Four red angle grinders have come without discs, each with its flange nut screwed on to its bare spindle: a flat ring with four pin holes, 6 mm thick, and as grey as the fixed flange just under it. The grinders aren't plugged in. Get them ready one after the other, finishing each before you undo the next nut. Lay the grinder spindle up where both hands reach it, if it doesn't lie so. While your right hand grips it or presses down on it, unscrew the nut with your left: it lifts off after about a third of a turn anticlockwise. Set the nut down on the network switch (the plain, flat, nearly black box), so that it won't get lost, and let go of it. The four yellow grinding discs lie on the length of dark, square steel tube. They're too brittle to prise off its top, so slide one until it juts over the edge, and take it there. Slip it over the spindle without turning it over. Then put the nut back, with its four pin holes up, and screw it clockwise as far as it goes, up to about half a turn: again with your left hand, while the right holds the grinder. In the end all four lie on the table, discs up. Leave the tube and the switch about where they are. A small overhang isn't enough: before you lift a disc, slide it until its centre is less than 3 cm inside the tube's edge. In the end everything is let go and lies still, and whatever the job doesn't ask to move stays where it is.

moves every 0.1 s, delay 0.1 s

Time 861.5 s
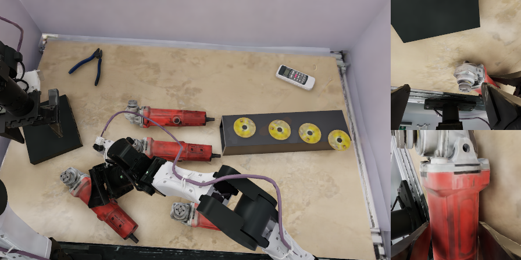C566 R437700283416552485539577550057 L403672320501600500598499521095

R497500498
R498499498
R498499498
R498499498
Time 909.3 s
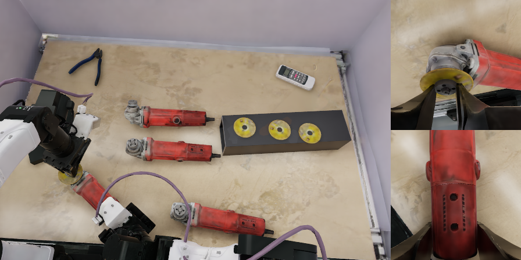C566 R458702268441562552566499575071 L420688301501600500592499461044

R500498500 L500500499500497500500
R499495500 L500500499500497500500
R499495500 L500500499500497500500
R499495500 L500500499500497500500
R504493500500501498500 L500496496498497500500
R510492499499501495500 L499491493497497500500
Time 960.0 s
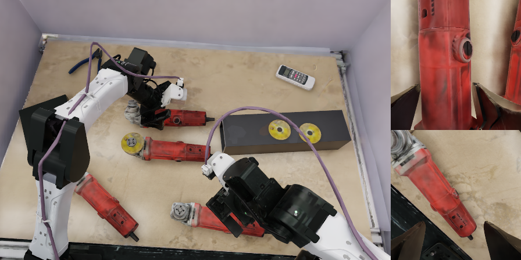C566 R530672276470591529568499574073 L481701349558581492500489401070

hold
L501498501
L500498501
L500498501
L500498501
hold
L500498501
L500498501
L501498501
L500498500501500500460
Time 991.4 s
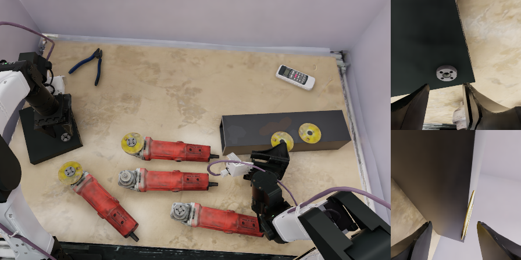C566 R567688319519529594502404529056 L405695332501600500599499516046

R500491502504501502500
R501494501503501501500
R501496500
R501497500
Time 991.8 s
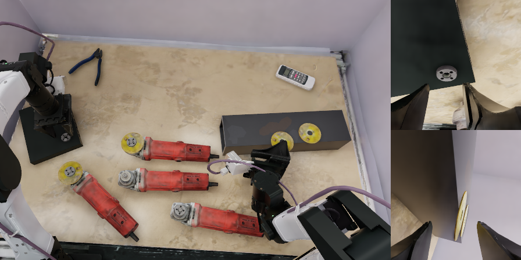C566 R566687320519527595503404526056 L405695332501600500599499516046

hold
hold
hold
hold
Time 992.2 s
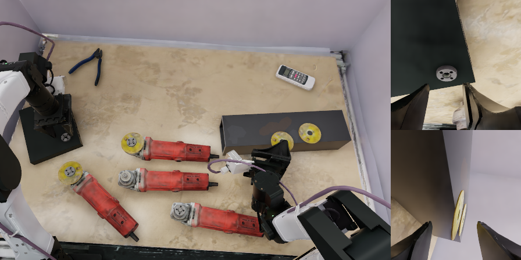C566 R567686320520526595503403526056 L405695332501600500599499516046

R501501501499500500470
R503501502499499501470
R505501502499500500478
R505502502
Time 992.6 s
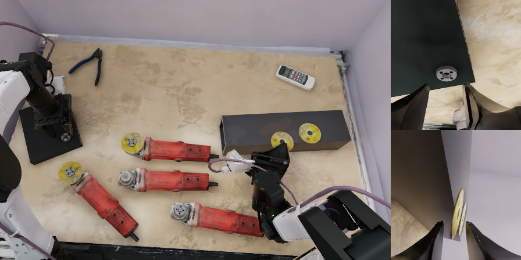C566 R569686320522525594504403525026 L405695332501600500599499516046

R501503501499498500483
R498503501499497500483
R496503501499497500488
R496503501499497500500
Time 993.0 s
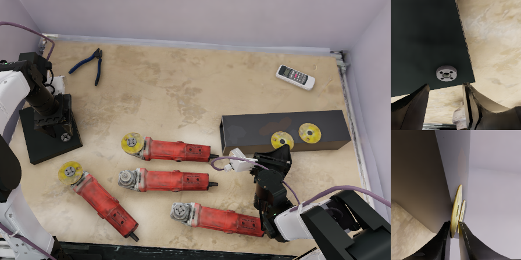C566 R570686320523525594504403525009 L405695332501600500599499516046

R496503501499497500500
R496503501499497501500
R497503500499497501500
R498503500
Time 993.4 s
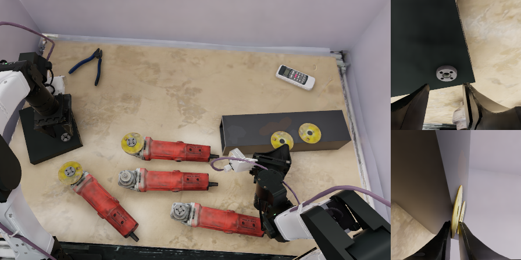C566 R569686320521526594504403526009 L405695332501600500599499516046

R499503499
R501503497497500499491
R502504495496501498491
R503502493495501497495
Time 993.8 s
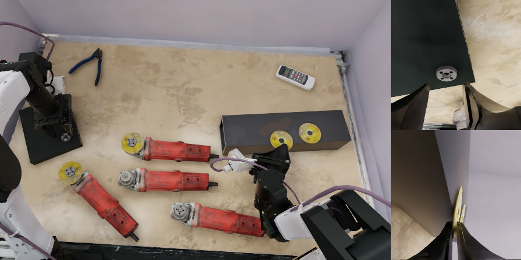C566 R568684321520523595505403523002 L405695332501600500599499516046

R503507491492501496500
R503503490492501496500
R503499491494501497500
R502498491494501497499
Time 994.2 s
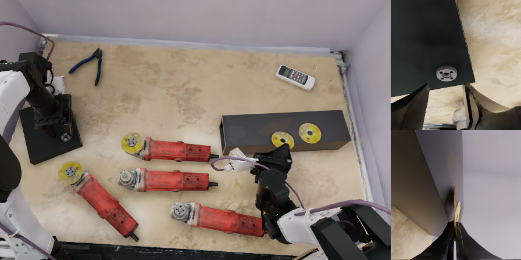C566 R569682320520526595504403525001 L405695332501600500599499516046

R502499492494501497499
R490494495495501497499
R477487498498502498499
R451484502500495501499
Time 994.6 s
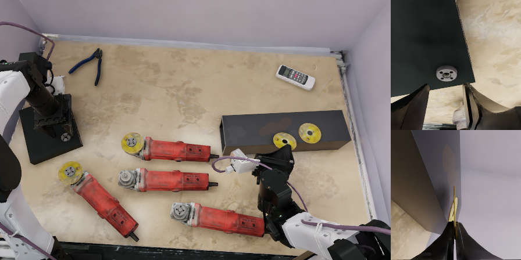C566 R567680319519527594501404528001 L405695332501600500599499516046

R436485503501490503499
R430491501500485502499
R430498500498483500499
R430501498497482499499
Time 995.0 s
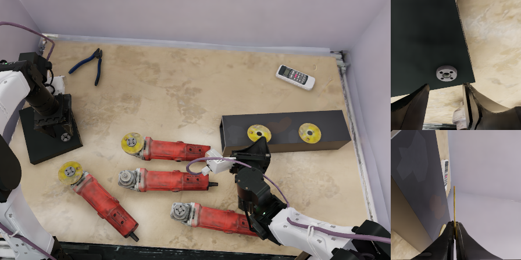C566 R542674322500525597500403525001 L405695332501600500599499516046

R428500497497480499499
R425499492498478499499
R424500488498477498499
R424502482498476497499
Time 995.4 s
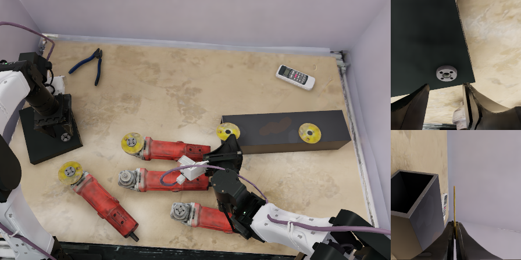C566 R523673321481525595496403525001 L405695332501600500599499516046

R424502478499475497499
R425502472499475497499
R426503467499474497499
R427502463499474498499
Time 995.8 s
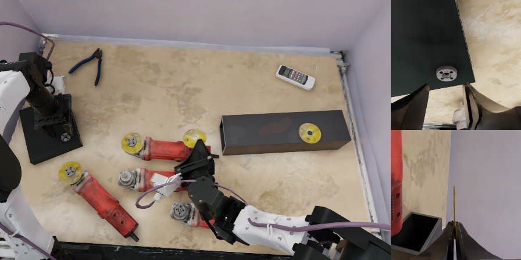C566 R501674315459526587489403523001 L405695332501600500599499516046

R428502461500474498499
R433503462500477497499
R435504462501480497499
R439502465501484499499
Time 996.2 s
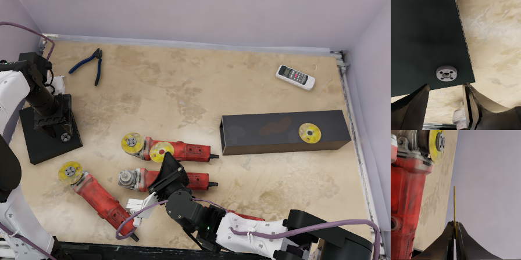C566 R480674305439526575483404520001 L405695332501600500599499516046

R442502467501487500499
R455508473501492500499
R467513479501495500499
R481516486500498499499
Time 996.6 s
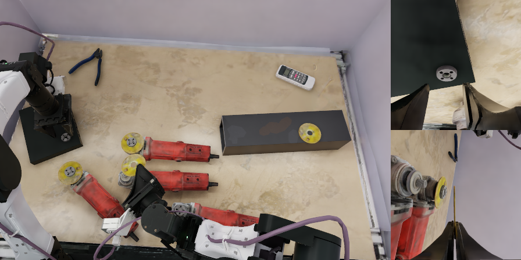C566 R465677297431526568481403518001 L405695332501600500599499516046

R490514491
R493506493
R493500493501501502499
R494499493
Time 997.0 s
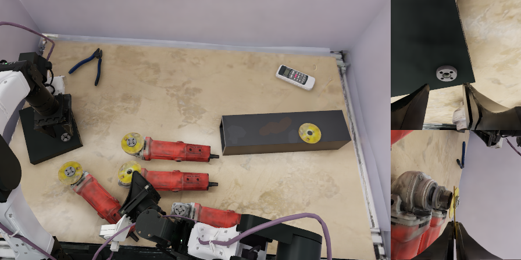C566 R463682296431528566478404518001 L405695332501600500599499516046

R494498494
R495497495
R496497496
R496497496
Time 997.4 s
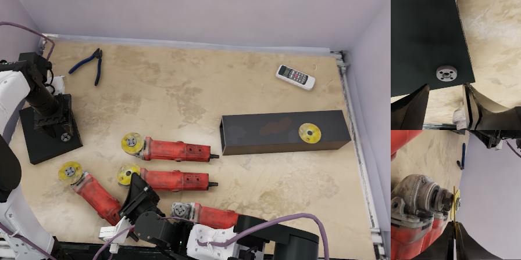C566 R463683295431528566478404518001 L405695332501600500599499516046

R496497496
R496497496
R496497497
R498498499
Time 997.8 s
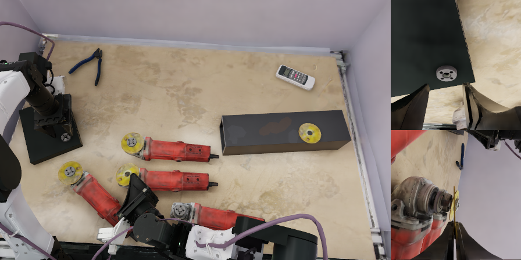C566 R462682294431527567479404517001 L405695332501600500599499516046

hold
hold
hold
hold
